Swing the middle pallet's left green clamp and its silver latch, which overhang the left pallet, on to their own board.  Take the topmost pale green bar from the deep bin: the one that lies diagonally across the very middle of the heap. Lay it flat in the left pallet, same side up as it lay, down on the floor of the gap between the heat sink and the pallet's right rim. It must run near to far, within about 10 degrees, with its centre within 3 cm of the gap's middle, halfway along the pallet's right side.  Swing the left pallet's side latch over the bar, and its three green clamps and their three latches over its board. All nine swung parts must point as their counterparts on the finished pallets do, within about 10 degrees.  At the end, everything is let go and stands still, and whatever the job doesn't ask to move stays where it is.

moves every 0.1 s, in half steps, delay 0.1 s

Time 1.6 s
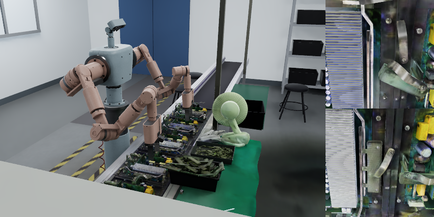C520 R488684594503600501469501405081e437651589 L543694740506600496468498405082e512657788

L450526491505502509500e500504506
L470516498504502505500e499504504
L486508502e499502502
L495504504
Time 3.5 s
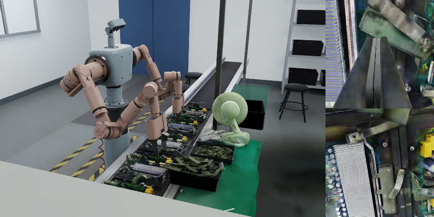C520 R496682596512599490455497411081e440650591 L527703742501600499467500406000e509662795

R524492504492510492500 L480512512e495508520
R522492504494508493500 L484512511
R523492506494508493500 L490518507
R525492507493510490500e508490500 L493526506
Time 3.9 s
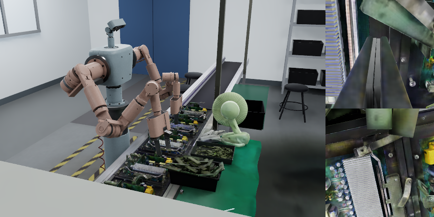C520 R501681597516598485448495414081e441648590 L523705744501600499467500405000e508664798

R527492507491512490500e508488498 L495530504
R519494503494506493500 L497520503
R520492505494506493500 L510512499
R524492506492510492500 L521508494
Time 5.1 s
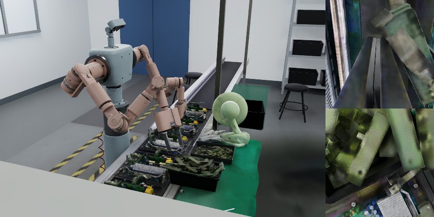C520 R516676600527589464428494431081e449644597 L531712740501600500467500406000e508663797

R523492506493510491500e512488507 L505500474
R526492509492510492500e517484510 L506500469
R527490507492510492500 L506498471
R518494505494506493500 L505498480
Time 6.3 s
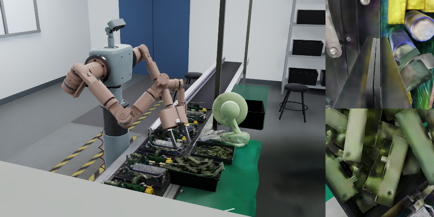C520 R524674602530582452418497443081e454641602 L530712726501600499467500405000e510658787

R505498503 L484500488
R507498502 L483500490
R509496502497502497500 L477500492
R507496502 L477500492
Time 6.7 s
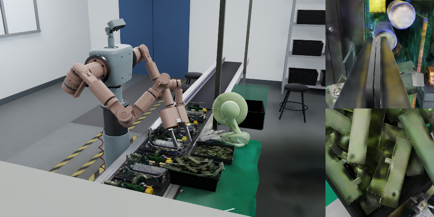C520 R525673603531581451417497444081e455640603 L526712724501600500468500405000e508658784

R507498504498504499500 L490488494
R509498504497506497500 L501476496
R511496503497504497500 L504472499e518482497
R509498504497502497500e507492502 L506470498e520482498
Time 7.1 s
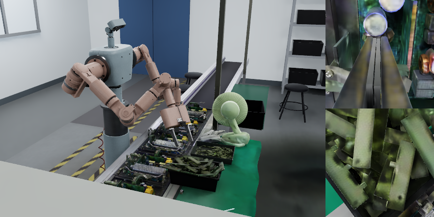C520 R527673603531580448415498447081e456640605 L523709723501600500467500405000e508658783

R509498502497504497500 L509472502500498500540
R509496502 L507476502498494501540
R507496502499502498500 L507478502498492501540
R507496502499504496500 L505480503500492500540
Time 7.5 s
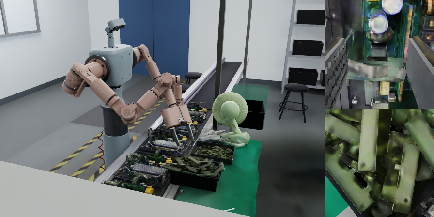C520 R528673604531578446414498449081e457639606 L525705723501600500469500405039e510656782

R507498502 L505480503500494500529
R507498502498502499500 L505482503500496500509e515486502
R504498501 L505484503500494500500e518486503
R505498503 L507486504
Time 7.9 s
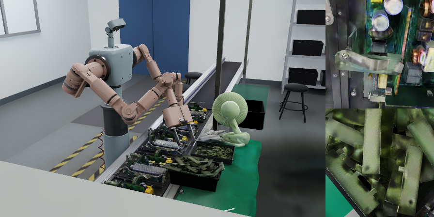C520 R530672604531577445413499451081e458638607 L525701724500600499474499403081e511654782

R504498501499502498500 L505488503500496500500
L502492501
R502500501 L502492501500498500500
R504500501498502499500 L502492501500496500500
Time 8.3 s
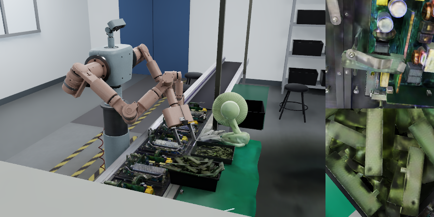C520 R530672604531577444413500452081e458638608 L526699725500600500477500403081e513652782

R504498501 L502492501e514490504
L502492501e517488508
L505492503500498500500
R502500501 L502494501
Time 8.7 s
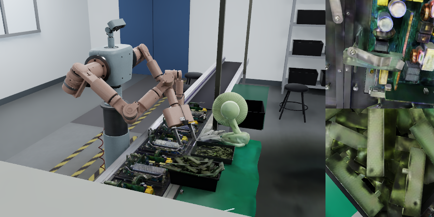C520 R531672604531576443412500452081e459638609 L527697725500600499479499402081e515651782

L502494501
R502498499499502498500 L502494501500498500500
R502498501 L502494501
L502496501500498500500
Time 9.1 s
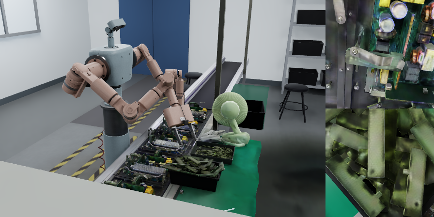C520 R531671604531576443412500453081e459638609 L527696725500600499480499402081e515650782

L502494499
R502500499 L500494500500498500500e512490505
L501496502e512490507
R502500501498502499500 L503496503500498500500
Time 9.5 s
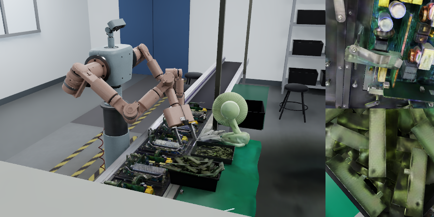C520 R531671605531576443412500453081e459638610 L527695725500600499482499402081e516649782

L502494501
R502500501 L502494501
L502496501500498500500
hold
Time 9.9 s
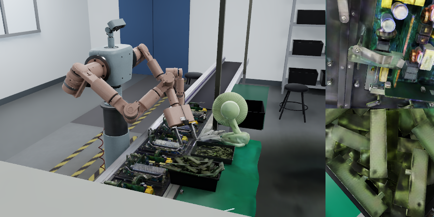C520 R532671605531575442411501453081e459638610 L528694725500600499483499401081e517649783

hold
hold
hold
R503510495500500500460
R504522493500500500460
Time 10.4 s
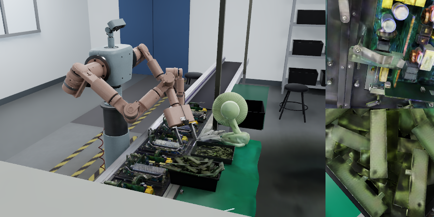C520 R532671605531575442411500454081e459638610 L528694726500600499483499401081e517649783

R504528491500502500481
R501528489500502500493
R500522492
R502522491
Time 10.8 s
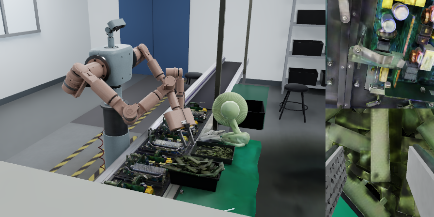C520 R533676603531575441411501454041e458640610 L528694726500600499484499401081e517649783

R504526491
R502528491
R502528491
R503528489
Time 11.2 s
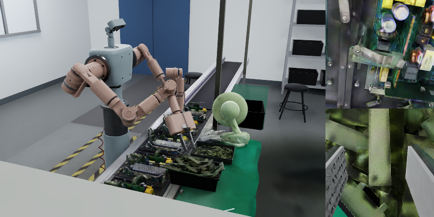C520 R534681601531575441411501454040e456642610 L528694726500600499484499401081e517649783

R500518492
R499520496
R501526496
R501522496
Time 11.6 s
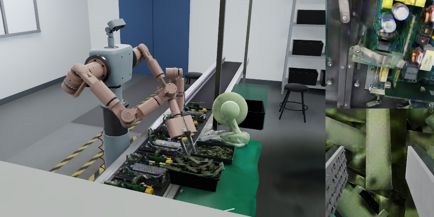C520 R534686600531575441411501454040e455644609 L528694726500600499484499401081e517649783

R499522498
R500528500
R498522501
R498508501500500500469
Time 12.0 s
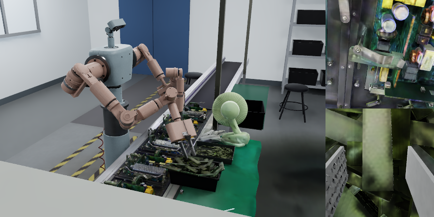C520 R535690599531575441411501454040e453646610 L528694726500600499484499401081e517649783

R500500500500500500469
R500500500500500500487
R500502500500500500488
R500500500500500500488
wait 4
R498488501
R499476502
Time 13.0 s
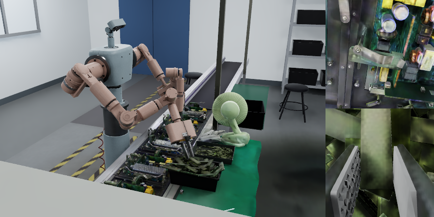C520 R534691600531575441411501454021e453646610 L528694726500600499484499401081e517649783

R499472504
R499476504
R499476502
R499472504
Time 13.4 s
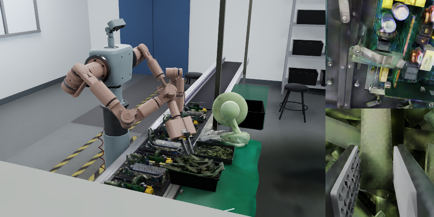C520 R534686600531574441411501455021e454644609 L528694726500600499484499401081e517649783

R499470504
R499470504
R499480502
R501478504
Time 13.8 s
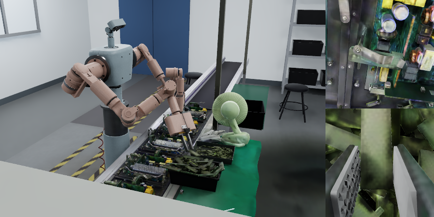C520 R533680600531574441411501455021e456642609 L528694726500600499484499401081e517649783

R499474504
R499470504
R499480502
R501492502
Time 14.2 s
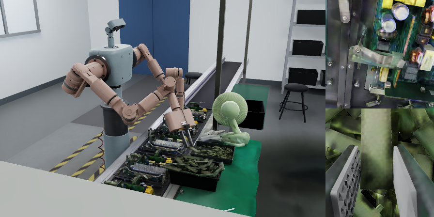C520 R533676601531574441411501455021e457640609 L528694726500600499484499401081e517649783

hold
hold
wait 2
R497502511501492502490 L499498496499496498461
R496502524501486502490 L498496494500494500461
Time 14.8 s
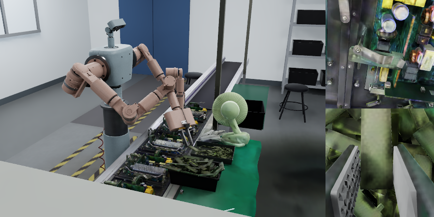C520 R533675602532574441411501454021e458640609 L528694726500600499484499401069e517649783

R496502528502486499490 L500494494500492500483
R494504529502486499490 L498494494500492500495
R495504518501490502490 L499496496
R495502518501490502490 L499496496500496500500e508490500
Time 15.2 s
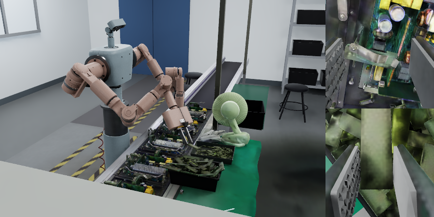C520 R532675607537575445416501445021e456641608 L528692724501600499489499401043e517648782

R494502524500488500490 L501496496500492500500e511488501
R493504527502486499490 L501496496500494500500
R494504529502486501490 L501496496500494500500
R493504527501486502490 L498496494500494500500
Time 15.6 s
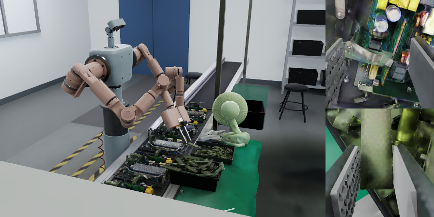C520 R531676612541576449422501438021e455642607 L528692723500600499494499400042e518647781

R495502520500490500490 L499496496
R495504520500490500490 L499496496500496500500
R494504524501486502490 L501496496500492500500
R493504527502484501490e498494484 L500496494500492500500e508488498
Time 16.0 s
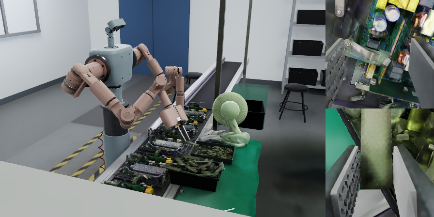C520 R530676616544576452426501432021e454643607 L528691723501600499497499400042e517647780

R493502527502486501490e499492484 L498496494500494500500e511486501
R495500526500486500490 L500494494500496500500
R497502519500490500490 L501496498
R495504520501490502490 L499496496500496500500
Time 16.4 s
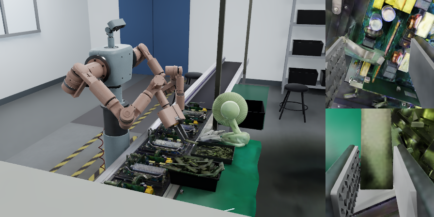C520 R529677623549577459435501424021e453643604 L528690722501600499502499400042e518645780

R494504524502486501490 L499496496500492500500
R494502529502484499490e499490484 L499496496500492500500
R493502527500486500490e501486483 L500496494500494500500
R495500526501486502490 L500496494500494500500e508488498
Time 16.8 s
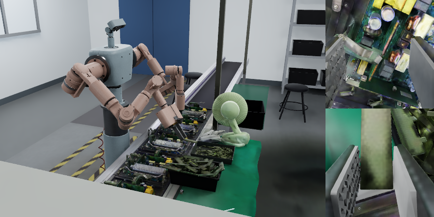C520 R528678627552578464441501419021e453643603 L527689721500600499507499400042e518644779

R497502519501490502490 L499496496e511488501
R495502520500490500490 L499496496500496500500
R494502524502486499490 L501496496500494500500
R494504529502484501490e501484483 L501496496500494500500
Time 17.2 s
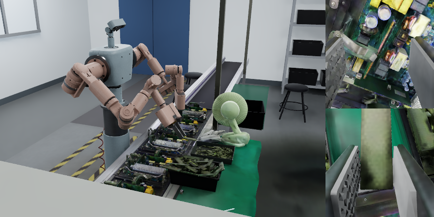C520 R527677633555578469450501414021e453641602 L527688720500600499511499401042e519643778

R493504527501486502490e503480482 L501494496500494500500
R495500526500486500490 L498494494500494500500
R497502519500490500490 L499496496
R495502520500490500490 L499498496500496500500e509490502
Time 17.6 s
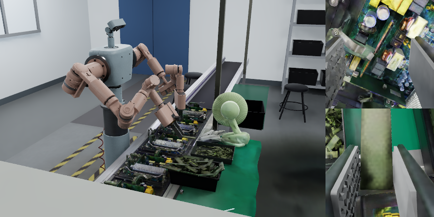C520 R526678638557579476459502409021e453639599 L527688719500600499516499401042e519642777

R494502524502486501490e503484487 L501496496500492500500e511488501
R494504529502484501490e503478482 L501494496502494499500
R494502524500486500490 L501496496500494500500
R493502527500486500490 L501496496500494500500
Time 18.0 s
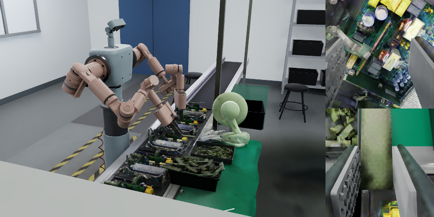C520 R524679644558579482468502405021e453637597 L528687718500600499521499402042e520641777

R495502520501490502490 L499498496
R495502520502490501490e506482490 L499496496500496500500
R495502526502488499490e506478486 L499496496500492500500
R494502524500486500490 L498496494500492500500e508490500
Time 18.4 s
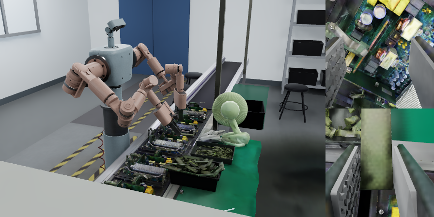C520 R523680649559580488476503403021e453636596 L527686718500600499524499403042e520640776

R495502526501484502490 L498496494500494500500e509488502
R496502528501484502490 L501494496499496498500
R495502520500490500490 L501496498
R495502520502490499490e506478490 L501496496500496500500
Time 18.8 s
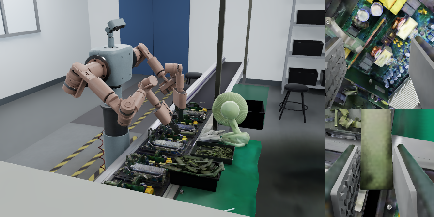C520 R522680654560580494487503401021e454634595 L527685716501600499529499404042e520639775

R494502524502488501490e507472488 L499496496500492500500
R494500524501486502490 L498496494500492500500
R493502527500486500490 L500496494500494500500
R494504529502486499490 L501496496500494500500e508488500
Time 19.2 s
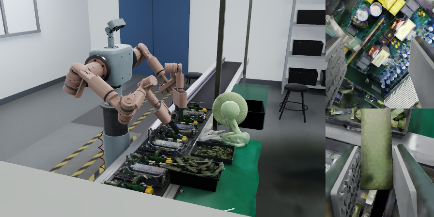C520 R521680659559580501496504400021e455631593 L527684716501600499533499406042e520638775

R495502520501490502490e506480492 L499496496e509488504
R495502518501490502490e508472492 L499496496500496500500
R498500523500486500490 L501496496500494500500
R496502528502484499490 L501496496500494500500
